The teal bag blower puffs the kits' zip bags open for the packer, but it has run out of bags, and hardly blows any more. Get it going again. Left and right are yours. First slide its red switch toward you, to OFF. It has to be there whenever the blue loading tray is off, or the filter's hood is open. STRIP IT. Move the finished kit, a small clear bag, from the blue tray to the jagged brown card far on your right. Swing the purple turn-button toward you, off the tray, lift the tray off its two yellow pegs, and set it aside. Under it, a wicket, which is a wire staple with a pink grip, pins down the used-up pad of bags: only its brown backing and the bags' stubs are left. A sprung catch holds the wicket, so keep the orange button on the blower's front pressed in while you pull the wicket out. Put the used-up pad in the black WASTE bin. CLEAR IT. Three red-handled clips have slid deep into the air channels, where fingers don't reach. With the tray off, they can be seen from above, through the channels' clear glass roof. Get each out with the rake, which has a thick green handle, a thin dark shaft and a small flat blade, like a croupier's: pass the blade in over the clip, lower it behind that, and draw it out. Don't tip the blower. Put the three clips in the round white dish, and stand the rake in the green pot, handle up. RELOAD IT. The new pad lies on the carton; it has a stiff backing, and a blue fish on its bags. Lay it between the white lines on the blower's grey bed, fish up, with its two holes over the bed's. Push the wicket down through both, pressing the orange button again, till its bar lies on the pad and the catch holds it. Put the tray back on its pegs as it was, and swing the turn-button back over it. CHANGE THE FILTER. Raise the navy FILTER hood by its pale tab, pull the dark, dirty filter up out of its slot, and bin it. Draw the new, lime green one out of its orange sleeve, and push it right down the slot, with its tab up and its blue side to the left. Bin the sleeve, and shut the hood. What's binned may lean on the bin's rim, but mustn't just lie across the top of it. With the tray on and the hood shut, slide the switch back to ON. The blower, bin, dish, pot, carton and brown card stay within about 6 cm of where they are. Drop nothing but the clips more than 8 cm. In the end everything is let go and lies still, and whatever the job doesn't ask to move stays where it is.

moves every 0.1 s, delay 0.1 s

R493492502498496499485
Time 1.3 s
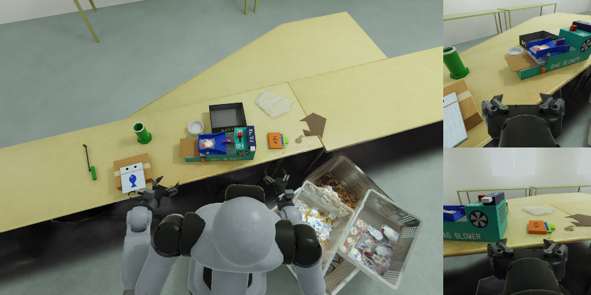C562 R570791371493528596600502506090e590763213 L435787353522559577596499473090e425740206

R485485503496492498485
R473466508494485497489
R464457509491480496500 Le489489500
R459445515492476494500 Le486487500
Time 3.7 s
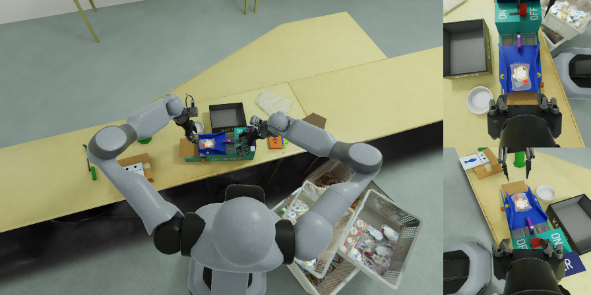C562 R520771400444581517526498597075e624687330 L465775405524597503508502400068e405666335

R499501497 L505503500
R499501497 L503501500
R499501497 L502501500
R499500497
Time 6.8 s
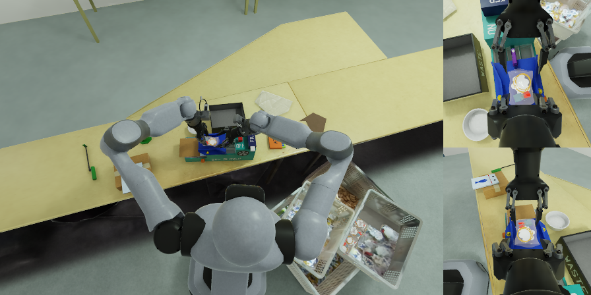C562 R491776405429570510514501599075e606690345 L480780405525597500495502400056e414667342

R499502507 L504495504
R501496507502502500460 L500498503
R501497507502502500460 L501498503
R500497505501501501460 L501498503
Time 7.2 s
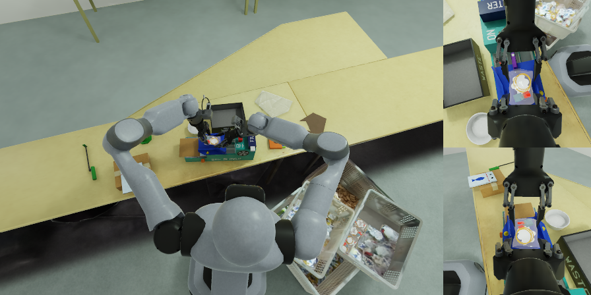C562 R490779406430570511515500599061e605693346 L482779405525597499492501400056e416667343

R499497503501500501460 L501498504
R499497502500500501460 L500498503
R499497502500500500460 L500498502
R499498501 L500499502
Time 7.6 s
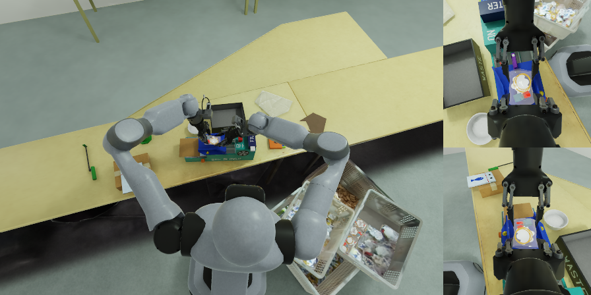C562 R491779407430570511516500599058e605693345 L482779406525597500492502400056e416667343

hold
hold
hold
L500500501501500500514
L500500501501500500514
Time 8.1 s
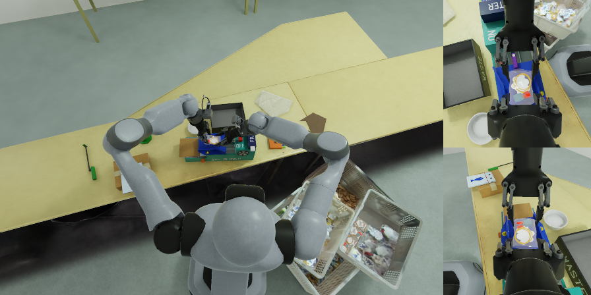C562 R491778407430570512516500599058e604693346 L482779406525597500492502400057e416667343

L500500500500500500512
R502502500 L500499498
R503502501
R503502501
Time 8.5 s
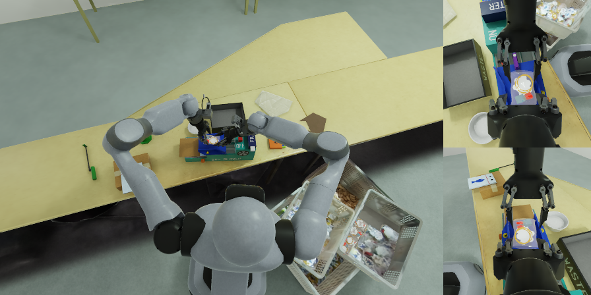C562 R490778407429570511515500599058e604692346 L482779406525597501492503400069e416666343

R502502501
R511494501 L498490499
R519486500 L496479500
R532471499 L501479504500498498500
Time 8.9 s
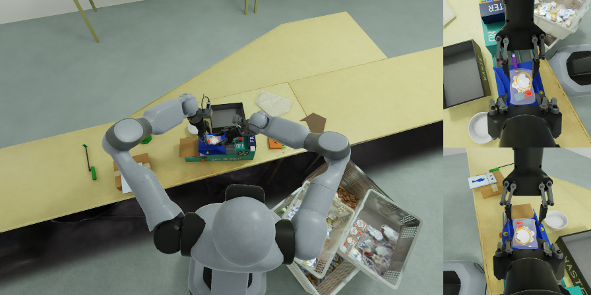C562 R494775407429570511516500599058e608690343 L481775406525597500492502400069e415666343

R539462496 L508485506500496496500
R551465501501502500490 L511496505500495496460
R557474502e535496469 L512502505500495496460
R563489504500504500490e535506469 L513506503499495496460
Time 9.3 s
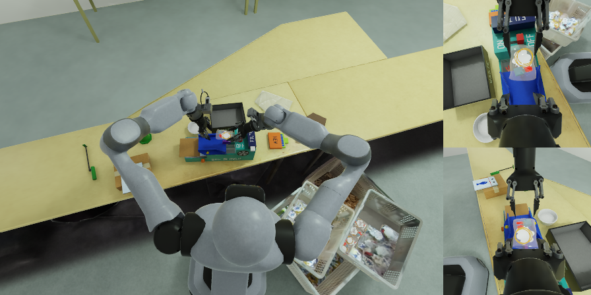C562 R514762407430570512516499599058e619685334 L486771408531595502498503400039e415665342

R563496507500505501490 L512506504499495496461
R565502506500505500490 L513505505500495496472
R567503508500506500490 L513506505500495496488
R566503510500507500490e521513475 L518514503499496496500
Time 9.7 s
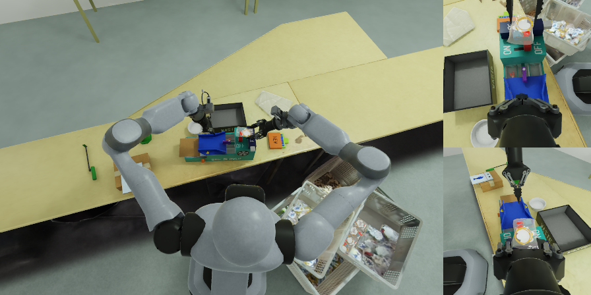C562 R540761410430570517523500597058e631687322 L491773410536593505505503400000e415669344

R567506511500508500490e519516476 L523523503499495496500
R564509514500512501490 L523531500499497498500
R564512517500515500490 L521535498
R562517519500517500490 L514525488
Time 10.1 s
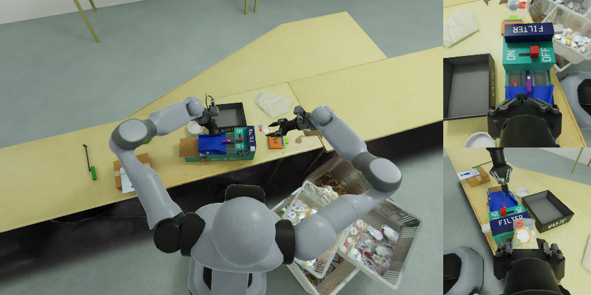C562 R563764415433570526535500594058e638691314 L499782412539592506510502401000e417673347

R561520520500520500490 L508514478
R561524521499523500490e510519483 L507505473
R559525522499524500490e508521486 L509501471
R558525523500524500490 L515500476
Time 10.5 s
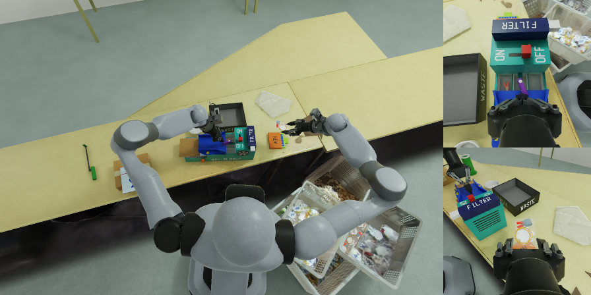C562 R591774425446570547565500576058e642697307 L503787403539592506511502401000e417675348

R557524523500524501490 L519500482
R558525523500524500490 L507492490
R559526523499524500490 L493484493
R558525523499524500490 L476480497
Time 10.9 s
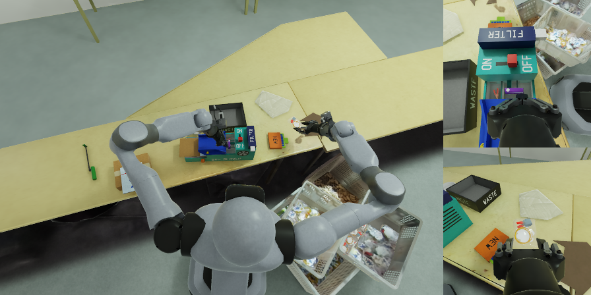C562 R615784435465570562587500549058e642703306 L506783398539592505510501400000e415673345

R558525523500524500490e495522507 L466483495e480482479
R558525522500524500490e493524510 L456491493500500500522e474486476
R559526522500524500490 L449496492500500500522
R549531520500520500490 L457500492500499500517
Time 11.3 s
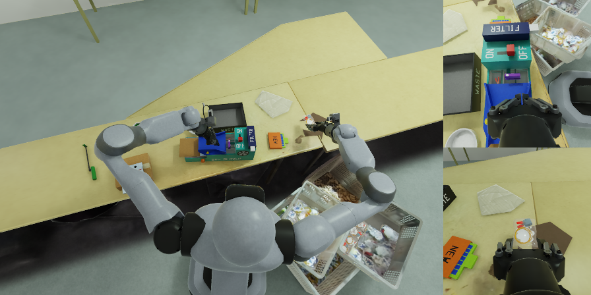C562 R635792444486570570598500520058e640710309 L493778396540592505509502400010e407669338

R541537515500517500490 L470500494
R525536508499510500490 L486500496
R513531503499505500490 L494501499
R506516501 L499501499
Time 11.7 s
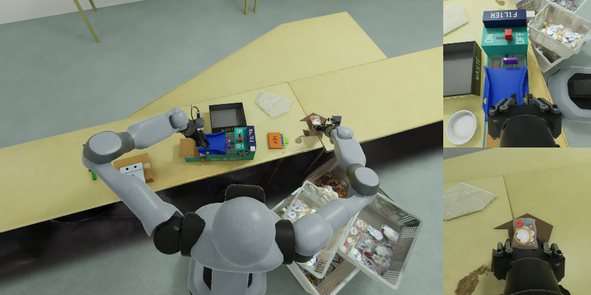C562 R649807450500570571600500501058e634718317 L482778394540592506510502401021e400669332

R502506499 L499502499
hold
hold
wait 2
R500501500500500500517 L504510500
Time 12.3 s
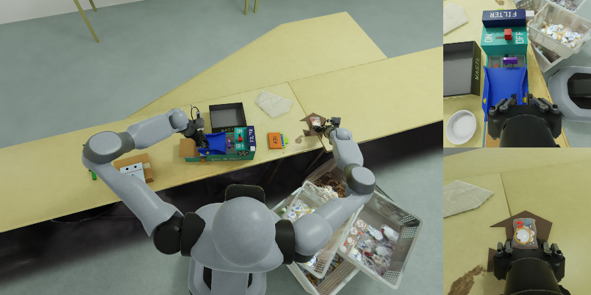C562 R649808450500570571600500500058e633720318 L482778394540592506510502401021e401669332

R500501500500500500517 L509520500
R500500500500500500514 L512524498
R500500500500500500505 L512522499
R500490497 L508512500
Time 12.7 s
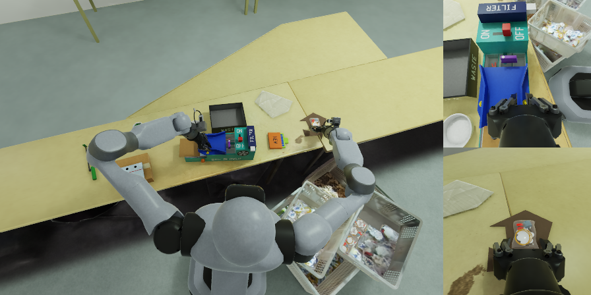C562 R649808450500570571600500500073e634719317 L486787394539592506510502401021e402671335

R500480493 L504503500
R500463489 L502499502500500500479
R497453487 L502499502500500500479
R495458490 L502499501500500500488
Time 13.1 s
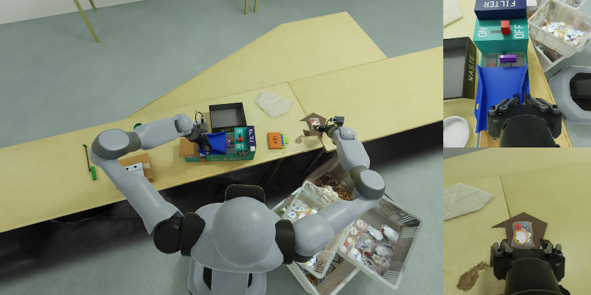C562 R651797445501571571600499499073e639714311 L486788394539592506510502401005e404672337

R494468493 L501499501500500500495
R495485496 L501499500500500500495
R498493500 L501500500500500500495
hold
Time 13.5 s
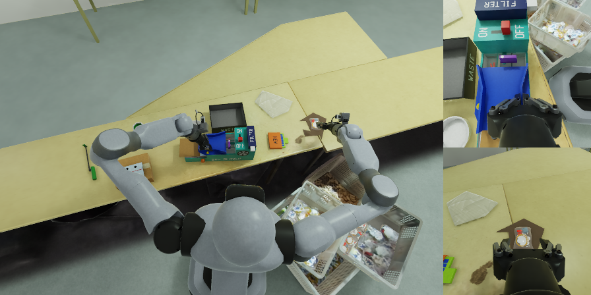C562 R650789443501570571600500500073e642710306 L486788394539592506510502401005e404672337

hold
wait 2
L501489500
L500478500
R491496497500495500471 L495471503500499500495
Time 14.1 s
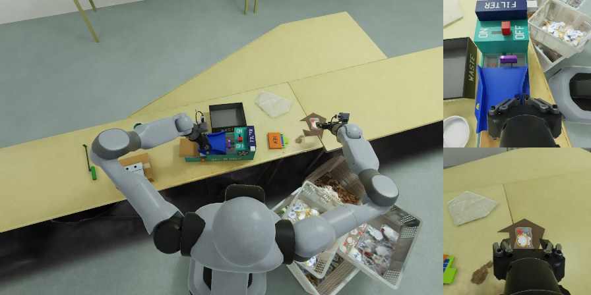C562 R649789443500570571600500500073e643709305 L487784394539592505510501400005e403671335

R481493493500491500471 L489472507501497500495
R466487486500483500479 L472485516501492500495
R453483481500477500494 L458497522500488500495
R446478479500474499500 L444505528499484501495
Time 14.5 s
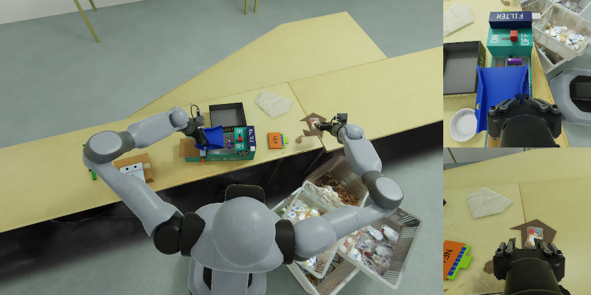C562 R637784438484570569597500523045e644706302 L478778398539592509519502402005e399669330

R441477478500472499500 L440504532500483500495
R439476478500472500500 L438504534501482500495
R441477477499472500500 L437505533500482500495
R441477477500471499500 L437506532500482501495
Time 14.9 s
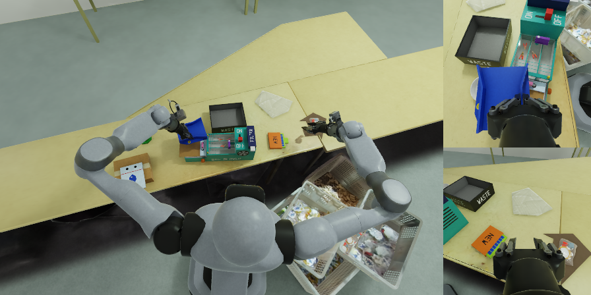C562 R612774427458571556580500560045e645701301 L455779411536591518542502409005e393673325

R440477478500471499500 L436507532500482501495
R439478478499472499500 L442510529500484500495
R440478479500473499500 L446513526499485500495
R439480481500475500500e491501519 L463529516499490501495
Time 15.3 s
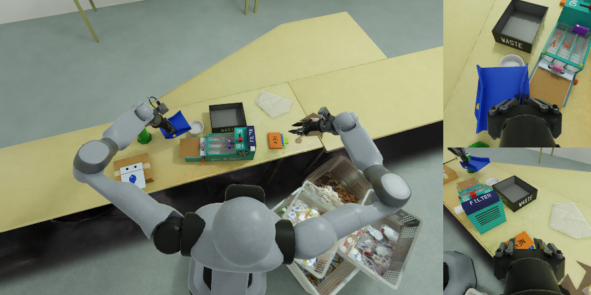C562 R587765418440572535549499587045e642698306 L433782422531591526561501421005e392677325

R438483482500477499500e489503522 L477542509500495501495
R434486486500481500500 L492552501
R433488488500483500500 L494555500
R433491490500485499500 L497544498
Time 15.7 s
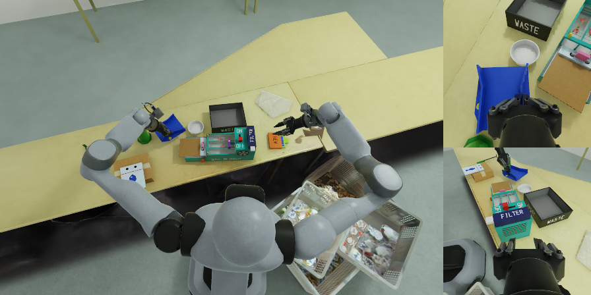C562 R561759411433572516523500597045e637697316 L428801425530591527564502423005e393684330

R433493493500488498500 L497531498
R432496495500490499500 L498513501
R432496495500491499500e475505532 L498504500
R435497495500491499500e473505531 L498500501500499500517
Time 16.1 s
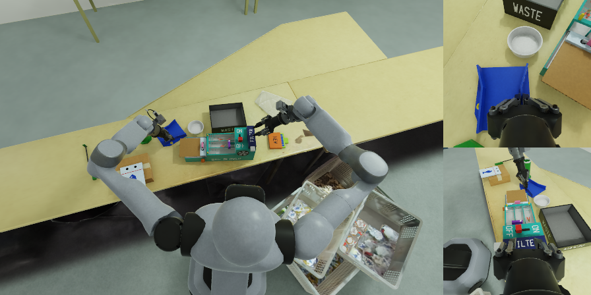C562 R534757408433574506508500600045e628696328 L428809424529592527564502424005e395689333

R436497495500491500500 L498500500500500500517
R452498498500494499500 L498500500500500500514
R466499499500496499500 L498501499
R485499501 L499501499
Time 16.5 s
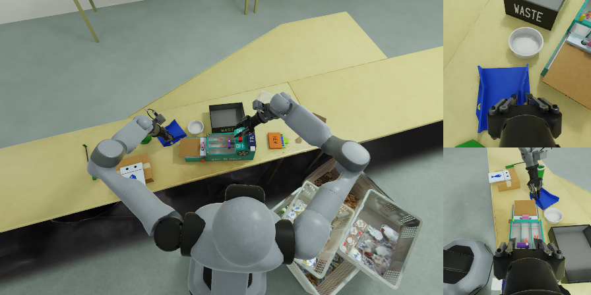C562 R513756406433575499498500600045e618697337 L428808425530592527565502424021e395689333

R496499501 L499501499
R501499502
hold
hold
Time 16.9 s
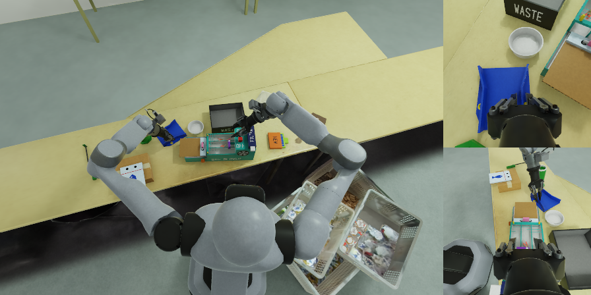C562 R511756406433575499498499600045e616697338 L427808424530592527565502424021e394688332

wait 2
L498488498
L497476498
L497456498
L498444496
L507452488503499498500
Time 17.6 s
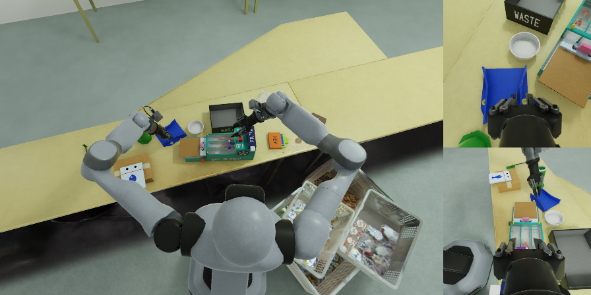C562 R511756406433575499498499600045e616696338 L425794422529592526565501424021e390684325

Re500492500 L518467479504499496500
Re500491500 L533487459505499493479
R501502500 L543495452507498491479
L551501443506499489488
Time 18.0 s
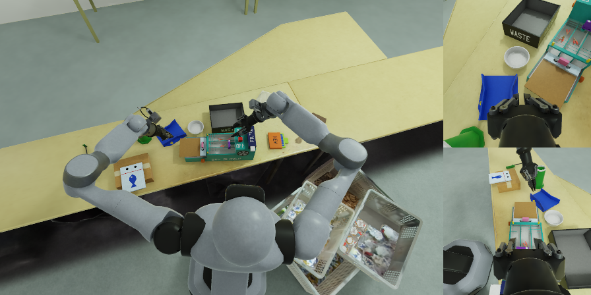C562 R512755406433575499498499600045e616695338 L432786413533588534568503427006e382683311

L553499443507499489500
L552505445508498489500
L553510446509497488500
R489507501 L552521450509496488500
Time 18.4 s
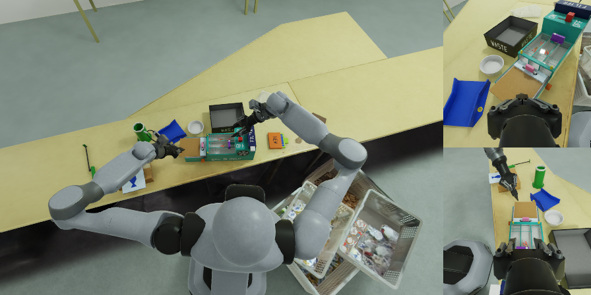C562 R512756406433575499498500600045e615695339 L454789390545575549573501431000e374694291

R479515501e488500510 L551530453509496487500
R462528500e477509517 L541533464507497490500
R453537503 L531533474504498493500
R446541501 L520524497502499496500
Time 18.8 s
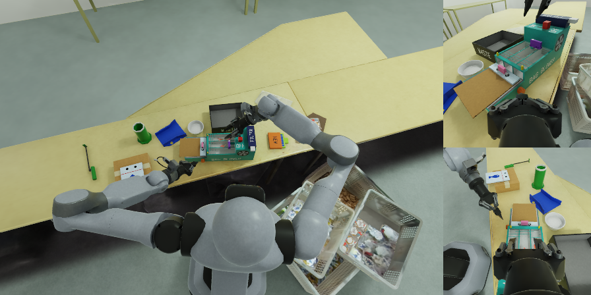C562 R497765407434575500498499600045e607698344 L471799379552559562577499436000e375696295

R447540503 L511521513
R460531503 L504508523
R472523502 L501501521
R489512503 L501499512
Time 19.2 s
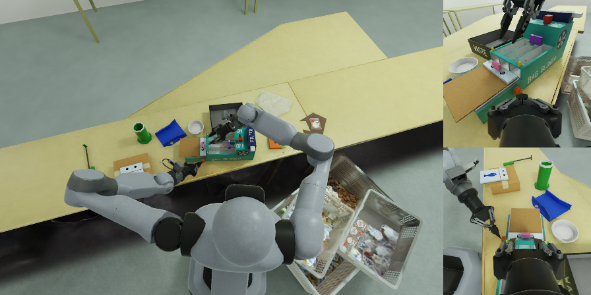C562 R479778407433575499498499600045e595705350 L473805384552560561577497436000e379694310

R497505501 L501497507
R502501502 L501497504
L500496505
L500496505
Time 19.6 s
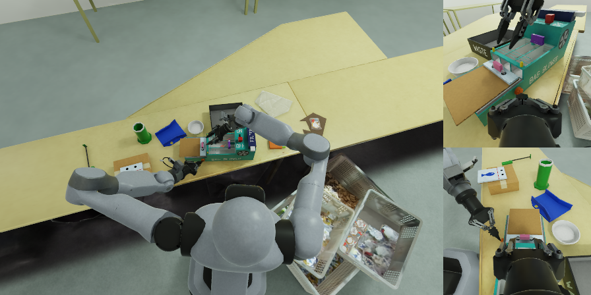C562 R479779407433575499498499600045e592707351 L474805385552560561577498436000e380694311

L500496505
L500497505
L500497504
L500497503
L500497503
L500497503
R496507500 L500497504
R493514501 L500497503
R487522499 L500497503
R483527500 L500497503
R484523499 L500497503
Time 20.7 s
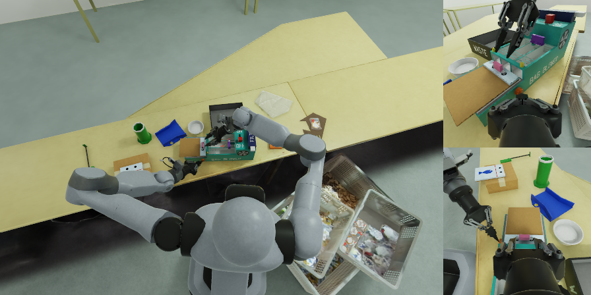C562 R474787407433574499498499600045e589710352 L474805385552560561577498436000e380694311

R487517500 L500497504
R494508502 L500497504
R498503500 L500497503
R500500501501500500460 L500497503
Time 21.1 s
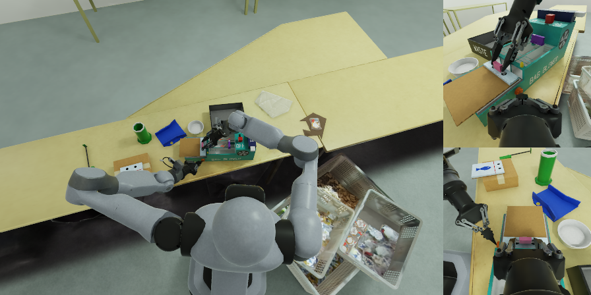C562 R471791407433575499498500600045e585714352 L474805385552560561577498436000e380694311

R500500500501500500460 L500497503
R499500499500500500467 L500497504
R499499499500500500471 L500497504
R499499500500500500471 L500497503
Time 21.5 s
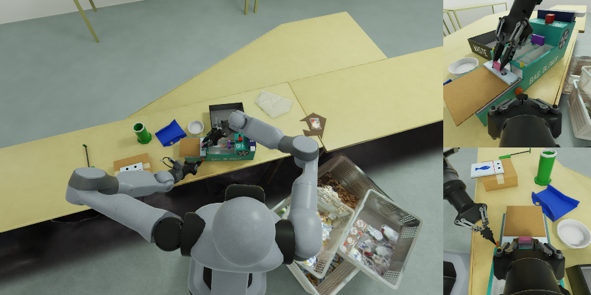C562 R471791407433575500499499600029e585713352 L474805385552560561577498436000e380694311

R499500500500500500471 L500497503
L500497503
L500497503
L500497503
L500497504
L500497504
L500497503
L500497503
L500497504
R500497500 L500497503
R500494501 L500497503
R500492501 L500497504
R500491501 L500497503
R500490501 L500497503
R500490501 L500497504
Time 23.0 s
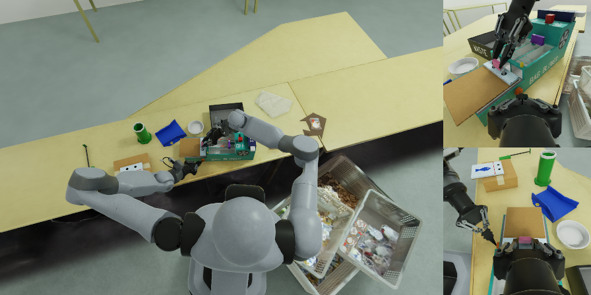C562 R471789407434575499499499600029e585713353 L474805385552560561577498436000e380694311

R500490501 L500497504
R500490501 L500497503
R500490501 L500497503
R500490501 L500497503
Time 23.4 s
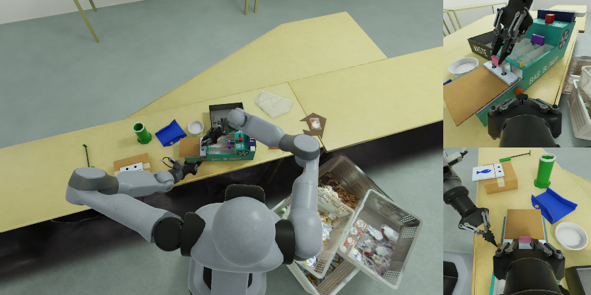C562 R471786407434575499499499600029e586711353 L474805385552560561577498436000e380694311

R500490501 L500497504
R500490501 L500497503
R500493501 L500497503
R501496501 L500497504
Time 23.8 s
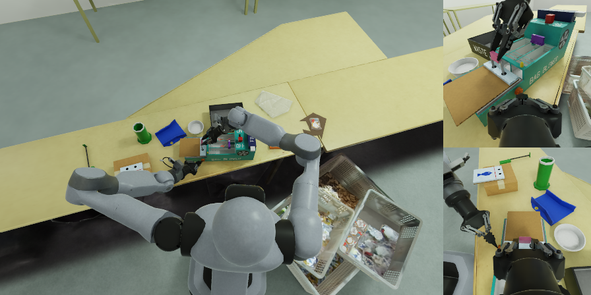C562 R471783408434575500499499600029e586710353 L474805385552560561577498436000e380694311

R501498500 L500497504
R501498500 L500497503
L500497503
L500497504
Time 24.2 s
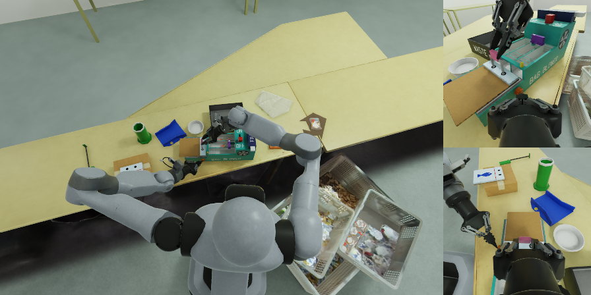C562 R471783408433575500499499600029e587709353 L474805385552560561577498436000e379694309

L500497503
L500497503
L500497504
L500497504
R500488500 L498495494
R501476500 L495492484
R506466498501502501490 L492489480499502502500
R513465494501504502490 L491487480496505504500
R530471484501509503490 L488477497493510507540
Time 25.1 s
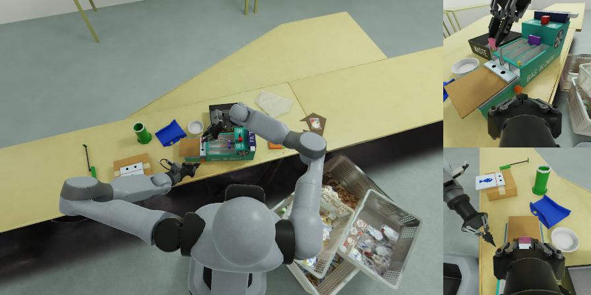C562 R474771407433574502502499600029e595705349 L470801379552563558575500433000e376693300

R543477474500514504490 L484470512491515511540
R553483467501517505490e574497453 L481463531493519516532
R553485464502518506490e570497444 L481465536492521519512
R558491464502520506490 L490478540493523521500
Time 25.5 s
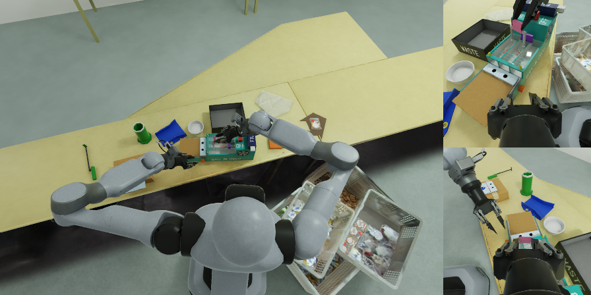C562 R497763399431569522529499596029e621705333 L463789384549581532553500415039e379687301

R558494466503521508490 L497492541494524521500
R555498468503521508490 L504506536494524521500
R551498472503521508490e537499426 L506513536496523521500
R537499478503516506490e523495444 L506513527497517516500
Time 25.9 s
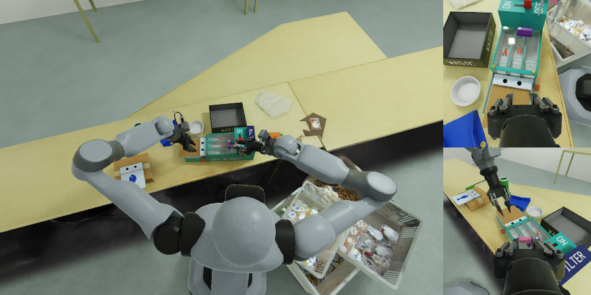C562 R519761390434560545555499583030e641707309 L464788398533594512524504403039e395671326

R527502483501511503490 L504510519497512512500
R511502490500505502490 L500508508498506506500
R503502496 L500504502
L497504497
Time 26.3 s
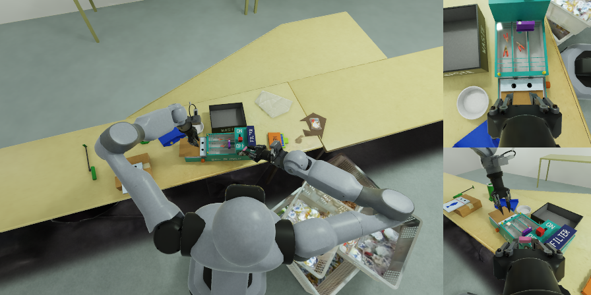C562 R529760385438556554566501575030e647706294 L466790406522597505509503400039e410668340

L497503497
L497503497
L497503496
L498503497
L499502497
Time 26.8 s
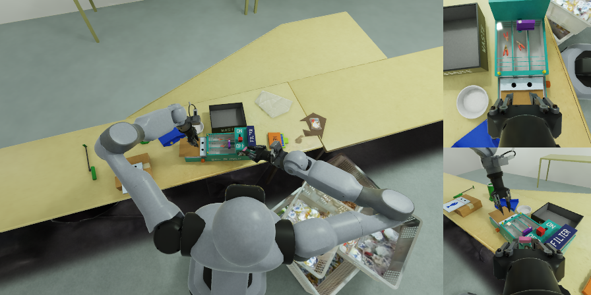C562 R529761384438556554566501575030e647706294 L466790405522597505509503400039e410668340

L499501498
hold
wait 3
L506503501
L512507501
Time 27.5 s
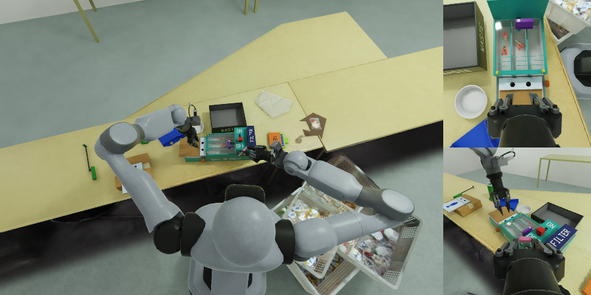C562 R529761384438556554566501575030e647706294 L465791405522598505509503400039e410668340

L516508501
L516508501
L511508501
L507508501
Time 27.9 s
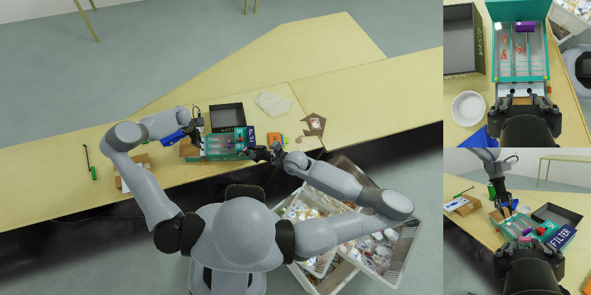C562 R529761384438556554566501575030e647706294 L471795405522598504509503400039e413670343

L504508501
L505507501
L503505500
L503502501
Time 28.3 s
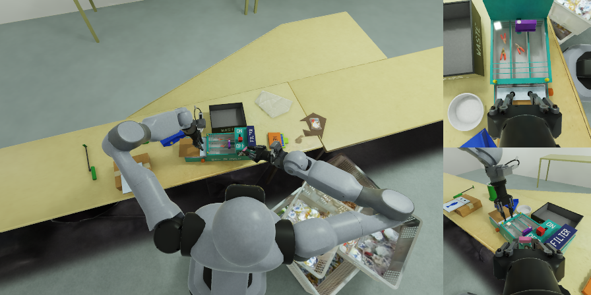C562 R529761384438556554566501575030e647706294 L471797405521598505509503400040e414671344

L502502500500500499460
L502501500500500499460
L502501500500500500461
L502501500500500500461
